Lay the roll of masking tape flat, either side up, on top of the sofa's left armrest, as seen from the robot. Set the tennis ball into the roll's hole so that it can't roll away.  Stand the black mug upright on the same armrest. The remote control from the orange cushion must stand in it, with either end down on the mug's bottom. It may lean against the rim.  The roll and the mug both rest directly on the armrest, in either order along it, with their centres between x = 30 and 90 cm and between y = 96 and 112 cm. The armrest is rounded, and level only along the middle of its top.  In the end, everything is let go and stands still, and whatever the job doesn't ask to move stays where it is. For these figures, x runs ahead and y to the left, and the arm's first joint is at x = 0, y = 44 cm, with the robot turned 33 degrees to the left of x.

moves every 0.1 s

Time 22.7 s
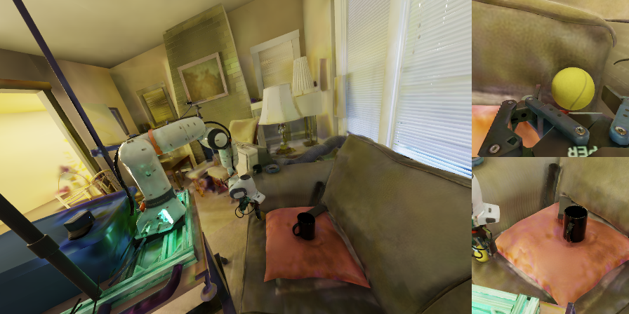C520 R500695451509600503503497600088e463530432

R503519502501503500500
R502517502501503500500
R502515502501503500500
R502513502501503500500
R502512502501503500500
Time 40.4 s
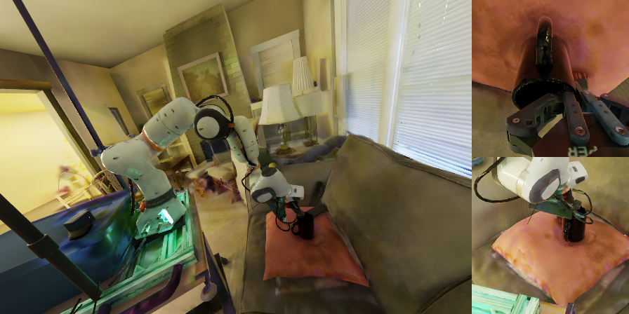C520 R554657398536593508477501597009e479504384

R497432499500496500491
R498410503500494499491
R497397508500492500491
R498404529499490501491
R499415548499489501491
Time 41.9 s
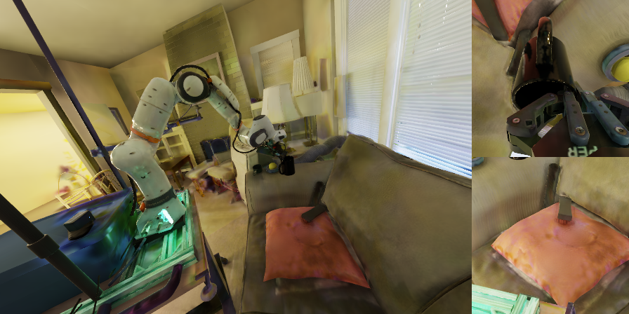C520 R559603469532592522446499584009e462474411

R536495596500492497491
R536502598500492497491
R537508592500492496491
R536512587500492496491
R534523567499494496491
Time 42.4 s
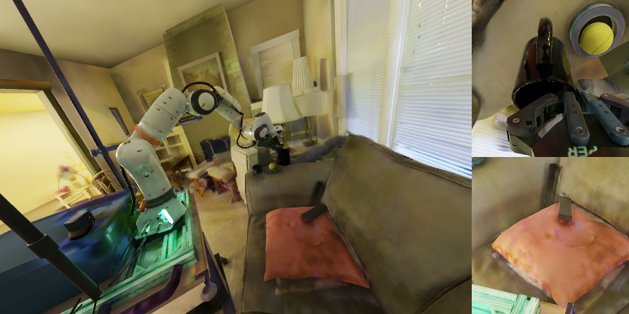C520 R564603501529592526437498578009e463488424

R531533550499496496491
R528535530499498496491
R524533518499499496491
R521525512499499496491
R519517510499499496491
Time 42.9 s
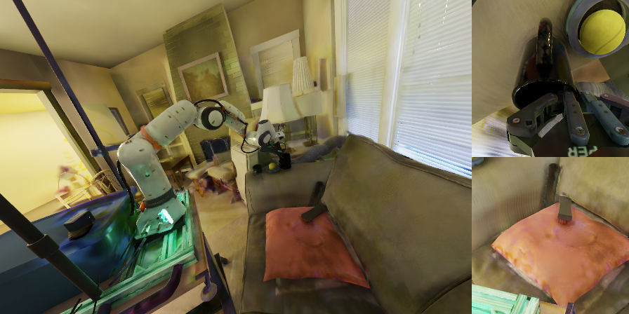C520 R567617508529592526436498577008e466505429

R517510511500499496491
R515507511500499496491
R513502510500499496491
R511502509499499497491
R509502508499499497491
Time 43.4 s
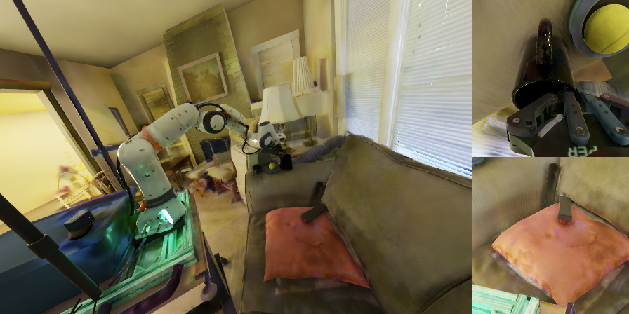C520 R569619509530592527436498577009e466510429

R509502507499499497491
R508502506499499497491
R508502506499499498491
R508502506
R507501505
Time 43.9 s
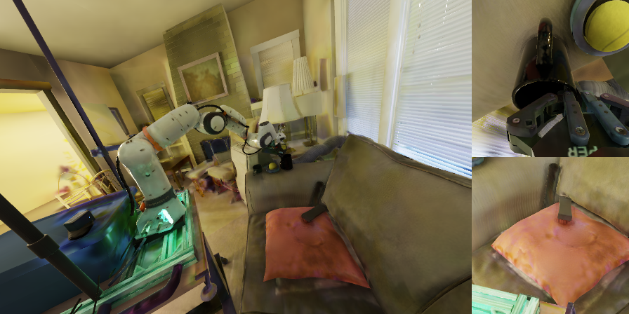C520 R570619510531591526436500576008e466511430

R506501503
R505501502
R504501501
R503501501
R503501501
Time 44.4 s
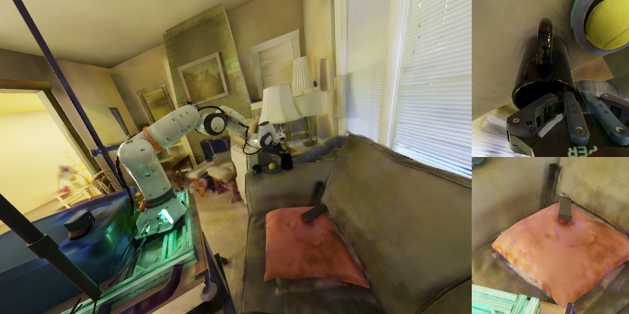C520 R570619511531591526435500576008e466512430

R503501501
R503501501500500499531
R503501500500500499531
R503500501500500499530
R505495502501500499521
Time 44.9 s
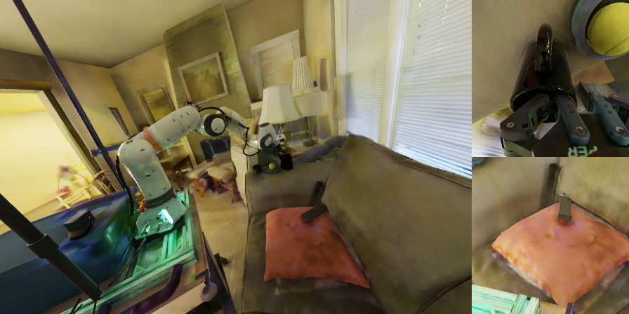C520 R570622510531592525435501576032e465513430

R505483503501500499512
R503474501
R498455495
R493438488
R486441460501501501500
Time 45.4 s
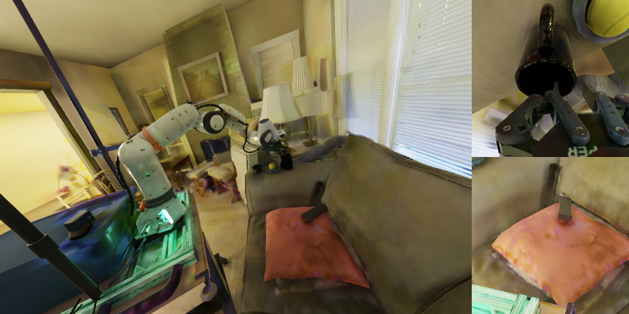C520 R573612511534590527435501576040e466508429

R480451433501502502500
R474471409502502503500
R468487399503501503500
R462500399503500503540
R460506404503500502540
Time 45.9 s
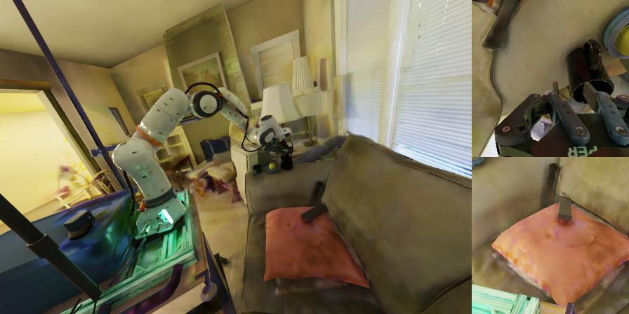C520 R573607481535590527441499580047e468488415

R460511411504499502539
R462514416504499501530
R466516419504499500521
R469518421504499499512
R472519424504499499500
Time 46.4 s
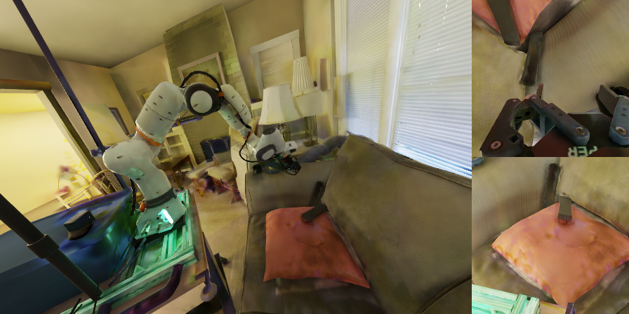C520 R565618446534590529444494583082e473485392

R476521426504499498500
R479523428505499498500
R482524429505499497500
R484525431505499497500
R487525432505499496500
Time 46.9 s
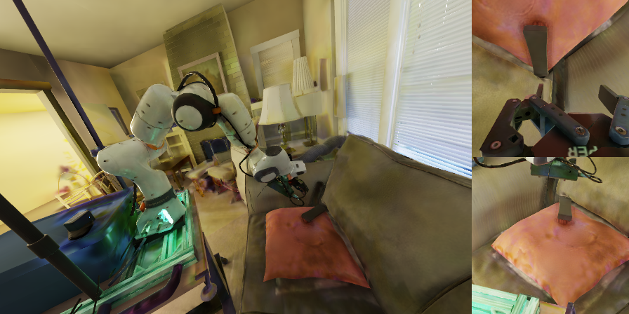C520 R559632414533589530448491585082e474492368

R494532445505499496500
R501540456505499495500
R512542482505498495500
R521542503504498494500
R524530517503497494500
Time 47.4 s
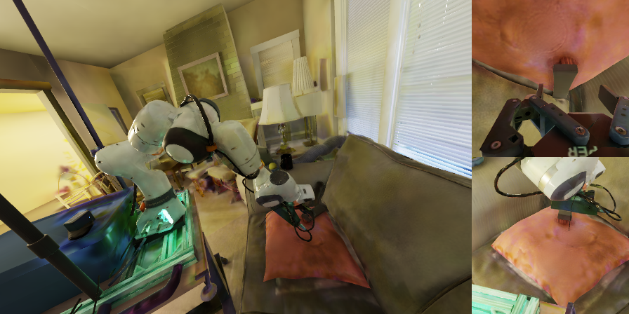C520 R557650397534588533449488585082e473508352

R524518521502497495500
R521504517501497495500
R517495512501497495500
R513489508500497496500
R510488506500497497500
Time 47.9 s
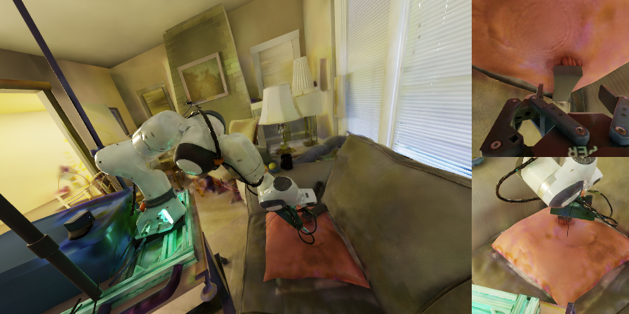C520 R561656400535587534449488585082e474517354

R508487506500497497500
R506488507500497497500
R504489507500497498500
R502492504
R500494500
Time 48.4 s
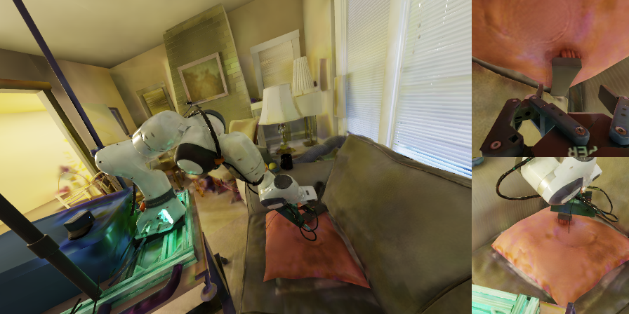C520 R563654402537586535447489584082e474517354

R499495498
R498496498
R497498498
R496499499
R495500499
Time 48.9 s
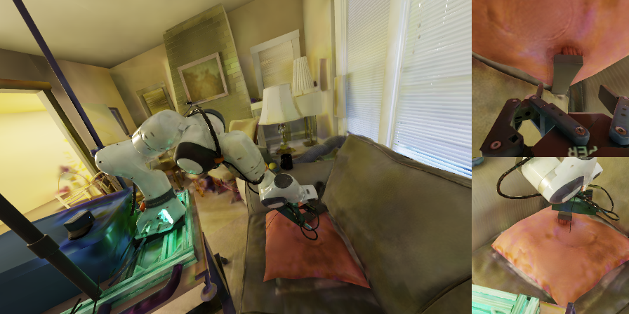C520 R564653402537586535447489584082e474516354

R496500499
R496500499
R498499498
R499500498
R500500499
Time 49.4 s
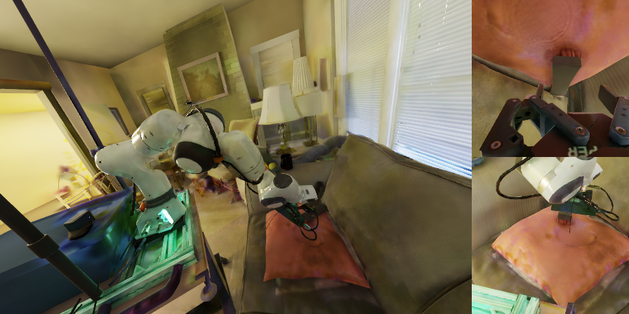C520 R563653402537586535447489584082e474516354

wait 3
R503509503
R506517506
R511529511500501500500
R516538514
R520542516500503499500
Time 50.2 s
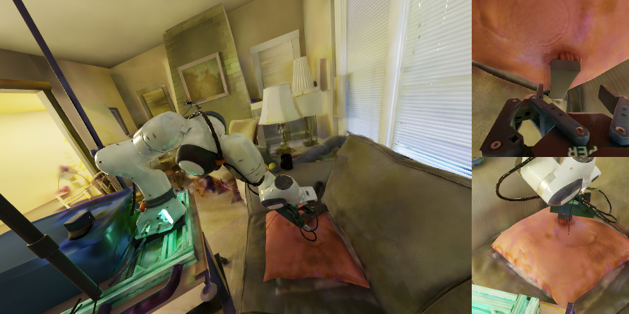C520 R563657404535587535446488584082e475519355

R519536512500503498500
R519533510500503498500
R518529507
R518526505
R516525505
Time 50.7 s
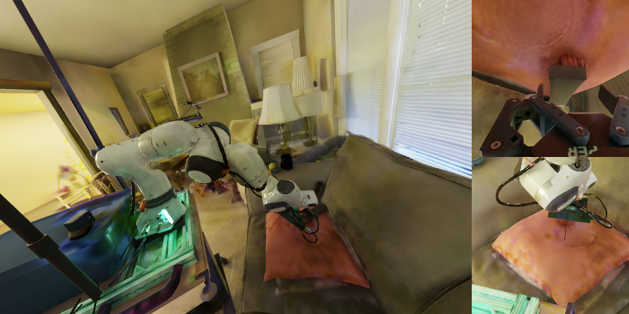C520 R566665407536587535447489584082e476528360

R515522505
R513520505
R512520505
R512519505
R512520506
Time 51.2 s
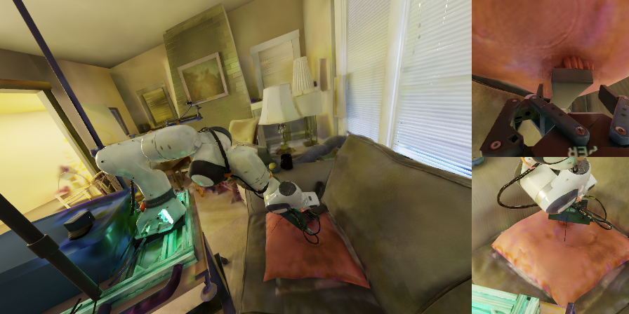C520 R568669408536587534447489584082e475532362

R510517505
R509515504
R508512503
R507511502
R506510502
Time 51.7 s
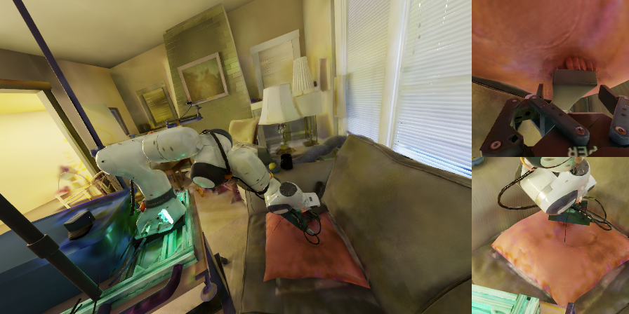C520 R569670409537587534447489584082e475534364

R506510503
R506509503
R506506501501501499460
R506502499500501499460
R505499498500500499460
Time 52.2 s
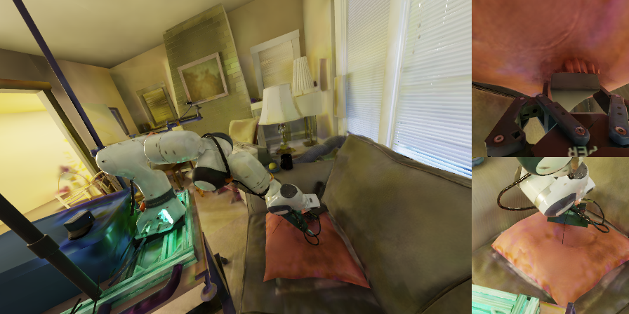C520 R570673410538586534449489585064e475538365

R502500496500500500460
R499501497500500500460
R498501497500500500460
R498501497500500500460
R498501497500500500460
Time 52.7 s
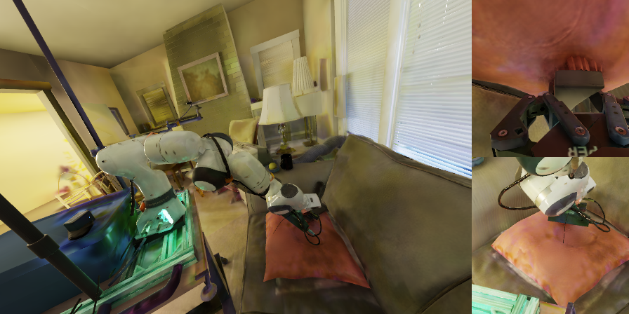C520 R571672410538586534449489585054e475538365

R498501497
R498501497
R498501497
R498501497
R498501497
R498500497
R498500497
R498500497
R498500497
R498500497
R498500497
R498500497
R497492497
R496483496
R493458496497496500490
R490433496494493499490
R487408501486482497490
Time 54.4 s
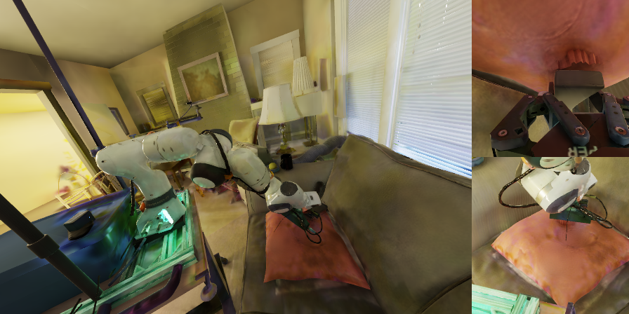C520 R571666409538586534445492583054e476531365

R481391507478473496490
R475384513473467495490
R470383516470465495490
R469387523469465496490
R470392528469465496490
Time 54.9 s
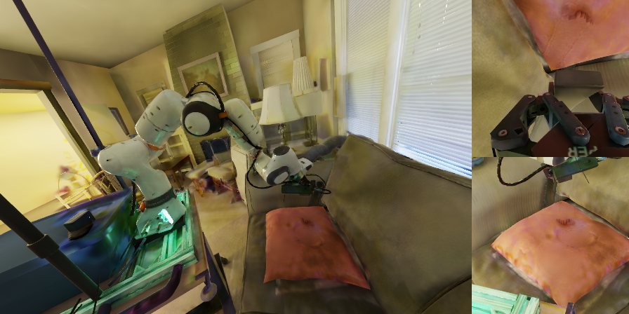C520 R570631415535591522417520552054e476495376

R474400535468465495490
R479407540468464494490
R483414548468463493490
R488419554469463492490
R492423560469463492490
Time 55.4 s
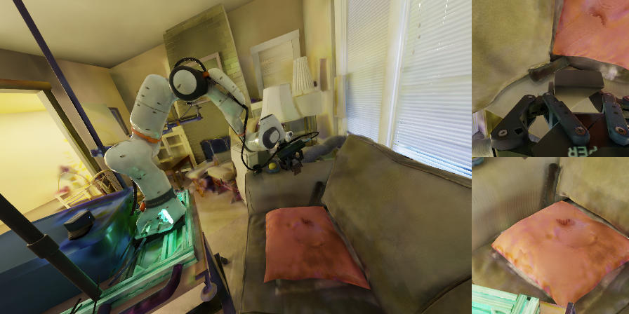C520 R568602434537593503407537496054e465471397

R497425563470464491490
R502426566470464491490
R507426568471465490490
R510428570471464490490
R512429572471464489490
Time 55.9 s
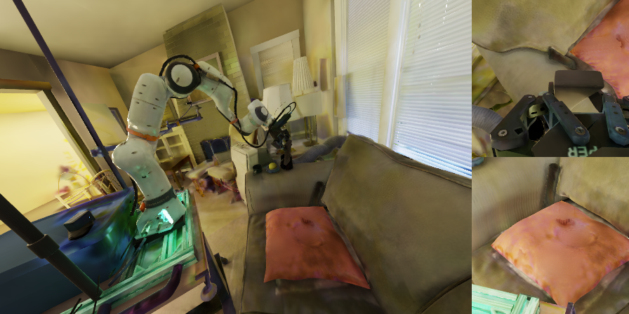C520 R569579459547587489426533441054e455464410

R513437574472464490490
R513444576472464490490
R516460582473465490490
R519476589474466490490
R520498582479472492490
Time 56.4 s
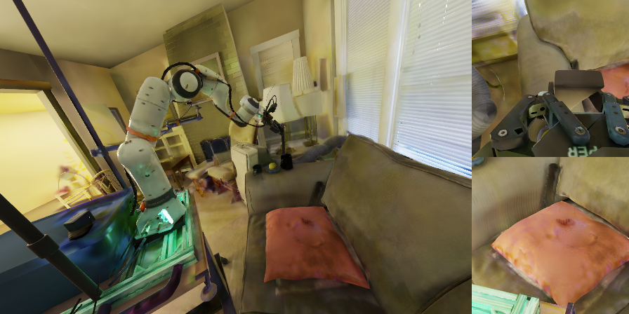C520 R572563486561578486466510407054e453468421

R520512573484478493490
R518517552490487494490
R516515535495493495490
R512504522498497495490
R509493515500499495490
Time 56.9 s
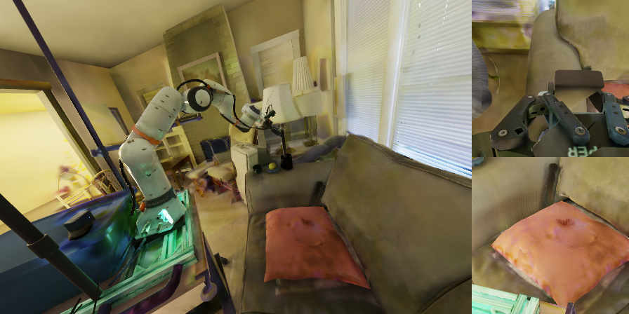C520 R576573499565575487481499402054e457482429

R506486513501500496490
R503483511501500496490
R502484511501500496490
R500487510500500497490
R499490509
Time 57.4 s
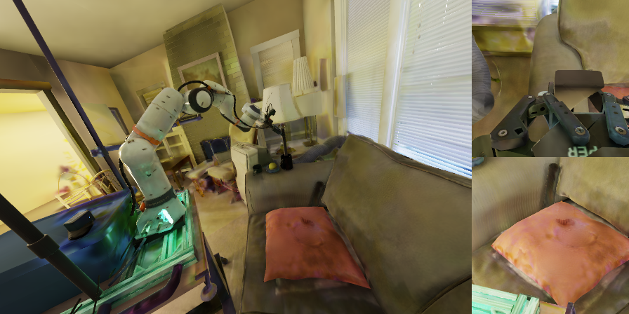C520 R577570501566574487481500402054e457483430

R498493506
R499497503
hold
R501500498
R501500498
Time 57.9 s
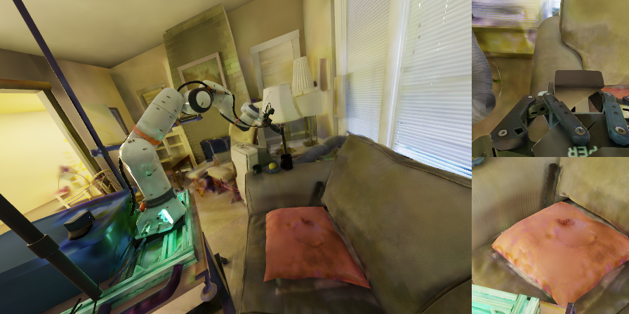C520 R577569503567573487481499402054e457483431

hold
hold
hold
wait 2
R499506499
R499511498
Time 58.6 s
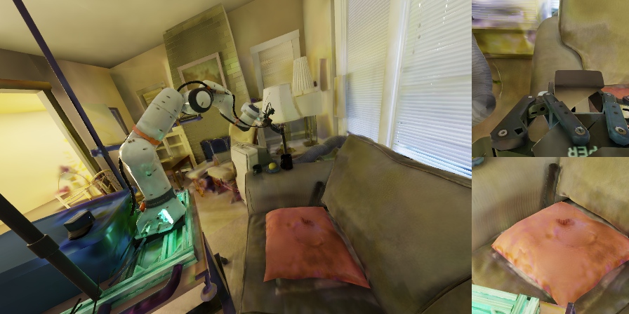C520 R577569502567573487481500402054e457484431

R499519498
R499525499
R499529501
R500530503
R501529505
